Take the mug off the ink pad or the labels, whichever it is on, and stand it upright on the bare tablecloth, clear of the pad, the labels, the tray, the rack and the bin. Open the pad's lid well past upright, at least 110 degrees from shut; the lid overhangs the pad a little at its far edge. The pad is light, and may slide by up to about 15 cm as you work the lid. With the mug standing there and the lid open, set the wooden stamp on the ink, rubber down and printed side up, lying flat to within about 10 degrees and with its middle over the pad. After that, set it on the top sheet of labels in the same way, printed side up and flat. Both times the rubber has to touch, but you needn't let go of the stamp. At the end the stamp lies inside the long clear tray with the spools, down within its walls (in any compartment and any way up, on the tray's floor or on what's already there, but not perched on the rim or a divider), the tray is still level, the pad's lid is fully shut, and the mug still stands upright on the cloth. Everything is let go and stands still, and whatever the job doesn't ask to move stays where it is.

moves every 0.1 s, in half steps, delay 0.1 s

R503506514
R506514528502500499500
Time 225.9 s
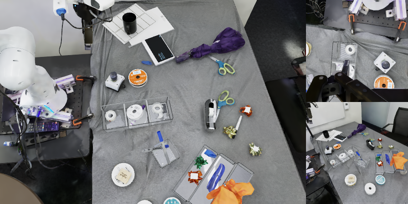C563 R437672399479595477477518596089e338599379

R513532561504498498500
R519546592507500496500
R524564626506500494493
R528574647508500493493
R530582659509500495491
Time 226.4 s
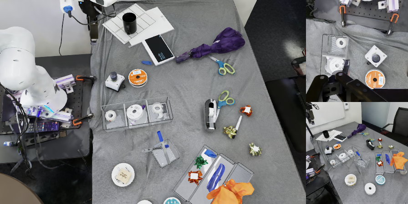C563 R441678412483596480475516596084e343596380

R532584663510500497500
R536584665510500497494
R538580669510500497500
R539576675511500499494
R540576677512502500500
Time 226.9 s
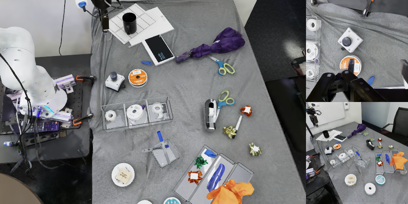C563 R446695440491598484474513596075e359591386

R541576678512502500493
R543578677511500499500
R546580675508500498493
R546582675508500498500
R545584678509500500493
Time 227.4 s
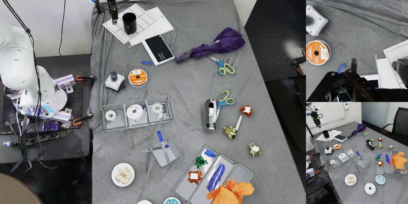C563 R452709471495599491473508596065e385591396

R546586680511500499500
R548586679511500499494
R548588679510500497500
R546580659508500498494
R544572642505500497500
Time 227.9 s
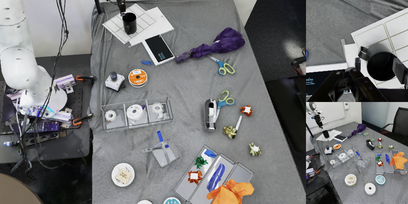C563 R458724501498600497471502596056e411601408

R539552609
R534536582
R528518551
R522504527
R518496513
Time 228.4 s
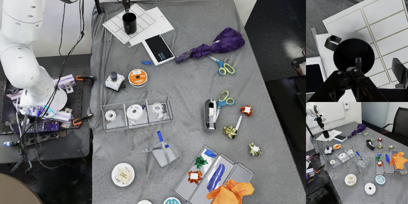C563 R462734517498600501470499595054e422613419

R514494504
R512494500495502496500
R509496500495502496500
R507496501
R504498500
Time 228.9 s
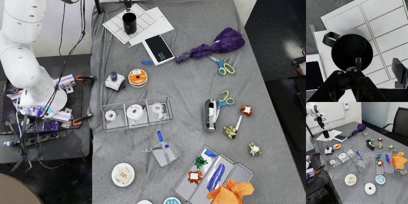C563 R463733518499600501471499596054e422614420

hold
hold
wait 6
R501514502
R501530502
R502552504500500500493
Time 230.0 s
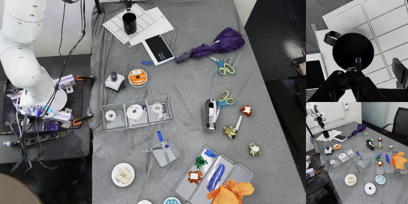C563 R464734518500600499471501596054e422615421

R505568509503500501493
R506574515504500500490
R507574517504500500495
R507560517504500500494
R506544515
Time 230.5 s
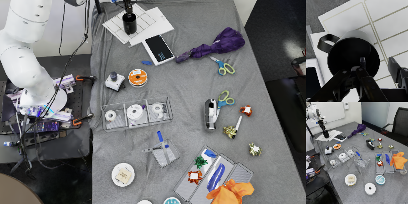C563 R464745518499600498471502596042e425619424

R505524513504500498460
R504508511504500498460
R504500511504500498463
R503496510504500498473
R502498508504500498482
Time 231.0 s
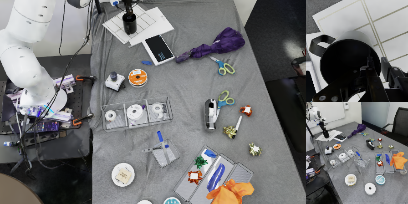C563 R465750519499600498471502596014e427623426

R501500506504500498491
R501500506
R501498506
R498484501
R496468497
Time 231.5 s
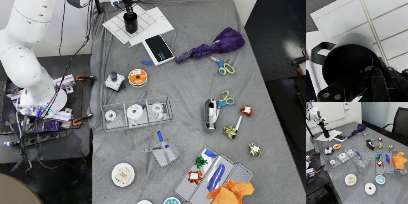C563 R465750520500600499471501596005e427622426

R488446482
R477424467
R470424457
R463432445
R467450448
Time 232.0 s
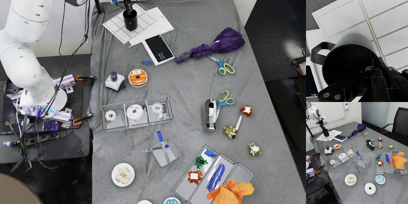C563 R464744520501600501470500596005e425619424

R473466455
R479476466
R481480474
R483482477
R485480481
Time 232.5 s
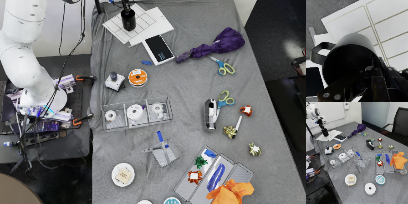C563 R462741516502600500471501596005e422615421

R489480483
R493482488
R495490491
R497496495
hold
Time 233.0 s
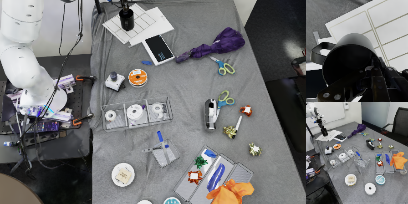C563 R461738513500600500471500596005e421612419

R501504502
R502504504
R502504504
R503504505
R493504492
R484504479
R463506450
R444502423
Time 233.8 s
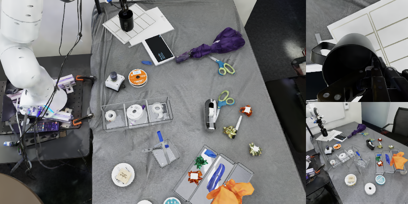C563 R459739512499600499471501596005e420611418

R421498390
R407492364
R400490352
R403486348501502493496
R422494371501502493496
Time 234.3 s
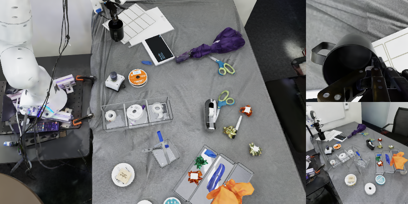C563 R444742494496600499471500596005e412603411

R442502395502500492496
R468520433502500492496
R485538465503500494496
R498540488503500494496
R505538502
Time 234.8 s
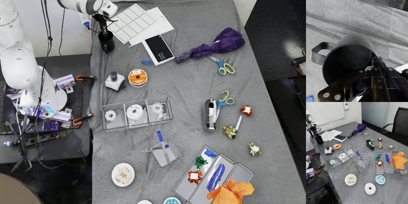C563 R434745478498600499471501596005e402596405

R506534511
R501530515
R502522517
R502514517
R503506519
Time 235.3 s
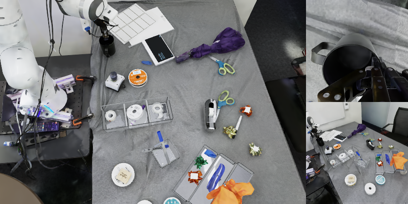C563 R434750476499600499470501596005e406598406

R505504518
R505502518
R505502518
R504502516
R502502512
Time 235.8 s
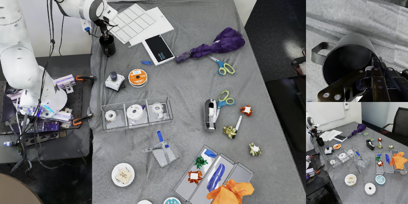C563 R435751477500600499471501596005e406598407

R502502508
R502502504
hold
hold
hold
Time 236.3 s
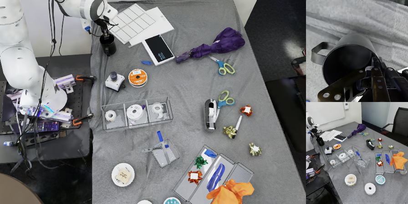C563 R435751479501600500471500596005e407599408

hold
R499504498
R499508498
R499512498
R499516498
R499520498
R500500500
R500500500500500500496
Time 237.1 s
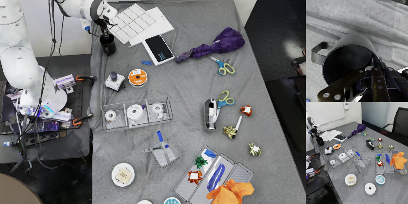C563 R435751479502600500471501596005e407599408

hold
hold
R500500500500500500540
R500500500500500500540
R500500500500500500538
R499502498500500500529
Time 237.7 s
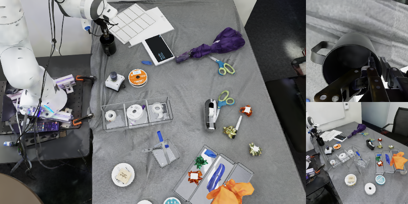C563 R435751479502600500471501596020e407599408

R498502496500500500520
R498502496500500500511
R498502496
R496502497
R496502497
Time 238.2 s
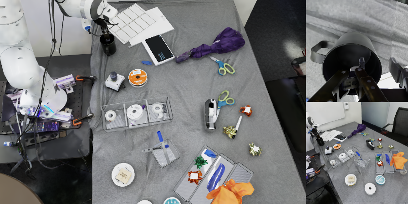C563 R435751479502600500471501596044e407599408

R496502497
R496502497
R498502496
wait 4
R500484500
R500468500
R500432500498506501500
R499398498496514502500
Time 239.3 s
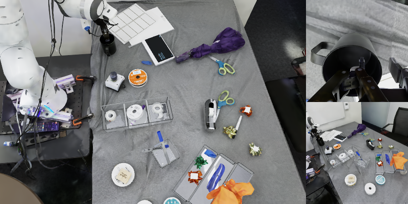C563 R435750479502600501472500596044e406598407

R509390491490522503500
R518392488488528502500
R546426488487534505500
R570460491488542507500
R608494493486554512500
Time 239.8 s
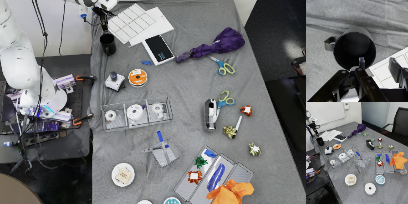C563 R439735479502600496488504599044e397594403

R639518496484564516500
R665534501482570517506
R676544508480574518506
R679548514481576520506
R679548518481576520500
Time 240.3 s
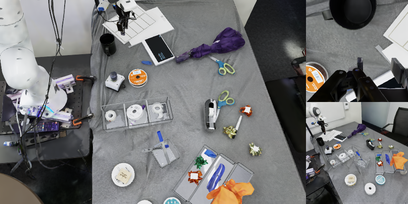C563 R465736475494599489529513595050e411601406

R678546521480576518500
R677544524482576517500
R675542527482576517500
R669542530485574518500
R619532533491554516500
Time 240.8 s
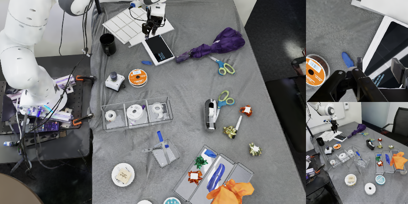C563 R498743473482597482569525567051e433620413

R604536539494548515505
R589538538494548515505
R569552535498536513500
R556572531501522511500
R532572528503510510500
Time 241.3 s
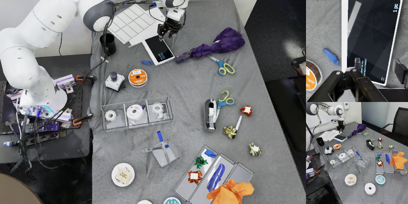C563 R517751474473595482585532543056e444643420

R515562524506506511500
R505534522505504509500
R501510518507504508500
R499494514507502508500
R495488512507502508500
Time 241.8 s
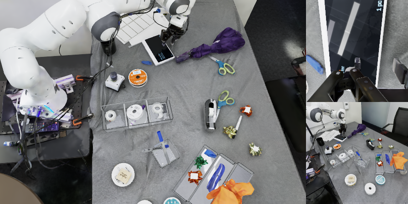C563 R520761476473595482586532540056e447657422

R494490510505502509500
R491492509506502511500
R494494510505502509500
R499500507505500504500
R502502504
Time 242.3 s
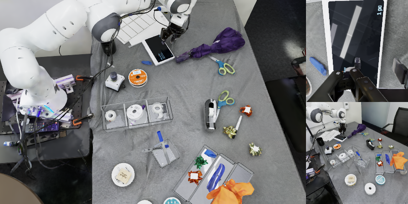C563 R519760477469594484585535539056e447658423

hold
hold
hold
hold
hold
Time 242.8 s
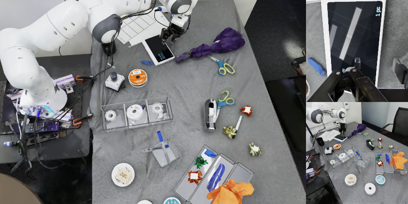C563 R520760477469594485585534540056e447660423

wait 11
R495502496
R492506493499500503500
R489508492
R486510492497500504500
R487514493
R487516493
R490518494
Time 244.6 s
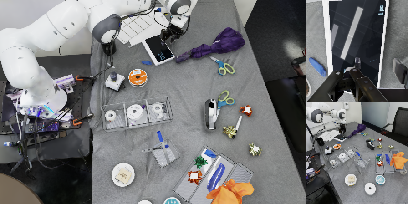C563 R519761477468593484584536540056e447660423

R491520496
R492522498
R495522498
R497524499
R500524500
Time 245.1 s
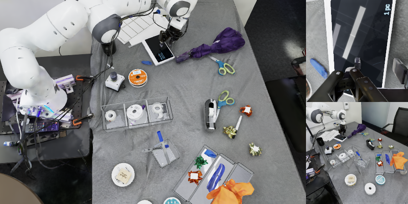C563 R517764475467593483584538540056e447660423

R501524502
R502524504
R503526505
R504528507
R504530507
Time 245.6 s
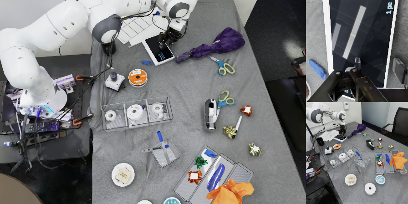C563 R516766475466593483584538540056e447659423

R504534507
R500500500500500500500
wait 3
R494502501502500499500
R488502502504500498500
R480504497
R477502495
R477498492
R479494491
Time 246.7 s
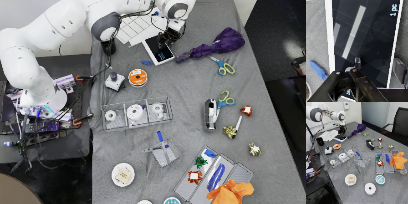C563 R514766475467593483583537541056e447656422

R484488493
R485482494
R486478496
R486476496
R486478499
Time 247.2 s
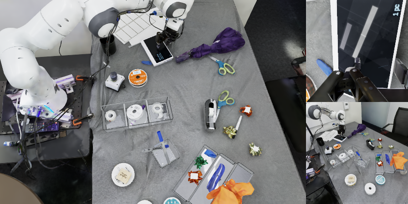C563 R512763473467593482583538541056e446651421

R487480498
R496488505
R505496509
R507502508
R505506509
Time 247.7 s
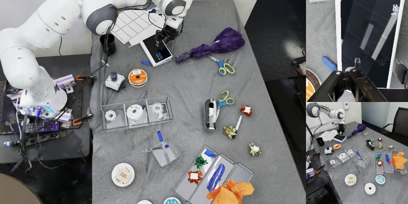C563 R511759472467593483583537541056e445647420

R505506509
R505506509
R505506509
R505506509
R505506509
R505506509
R504506507
R503506505
R503506505
R502504504
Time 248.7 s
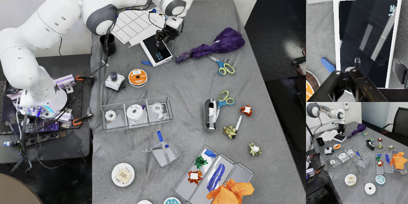C563 R512760473467593484584537540056e445647420

R502502504
hold
hold
hold
hold
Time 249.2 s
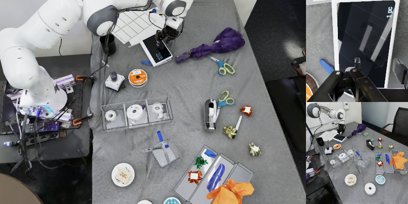C563 R512760474467593485584536540056e446648420

hold
hold
R498502496500500500514
R498504496500500500514
R492512493500500500512
R488520491
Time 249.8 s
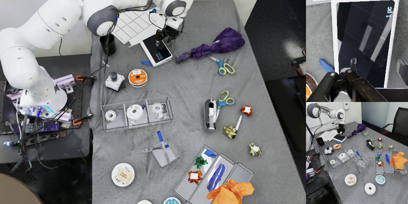C563 R512760474467593485584536540069e446648420

R485526490
R483530486
R484524488
R486518487
R490510490
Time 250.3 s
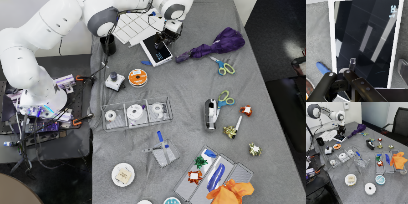C563 R511765473467593485584537540071e446649420

R491504491
R493500492
R493498492
R494494494499498498480
R497490495499498498480
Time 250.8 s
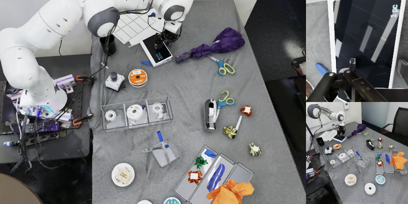C563 R510766473467593485584536540069e446649420

R494482494497498499475
R494472494497498499485
R492460493498498501480
R487450489496498502488e487460493
R478440485497498504482
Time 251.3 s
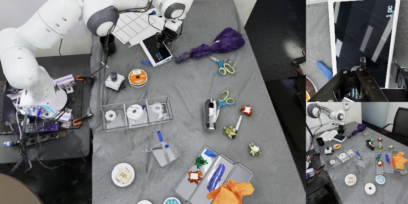C563 R511762473467593485584536540039e446647420

R472436483497498504487
R462440477496498505485
R456440474496500505492
R447442470496500505489
R443444467497500504492
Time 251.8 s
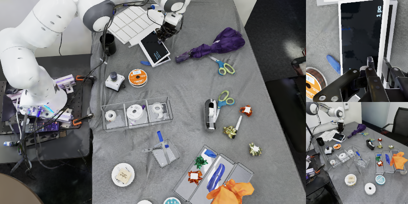C563 R510753473468593484584536541018e443640419

R438448466497500504489
R435450465499500503490
R435454465501502502489
R435456465502502499490
R441464467506502490491
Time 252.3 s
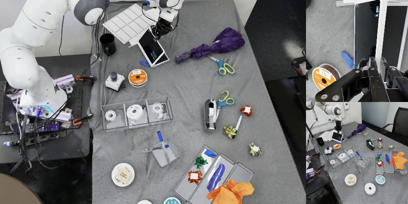C563 R503745469467593483583537541012e439629415

R446470468508502482491
R447476470512502475490
R446478468514500472490
R445480466514500472490
R442484466515500469490
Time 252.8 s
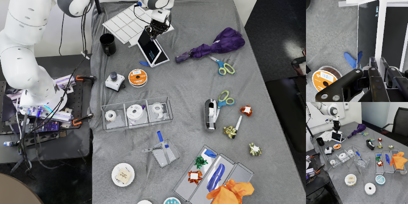C563 R499742468479597490587524542011e431617411

R444488465515500469490
R444492465514500467490
R444496465512500468490
R446500464512500468490
R447504465512500468490
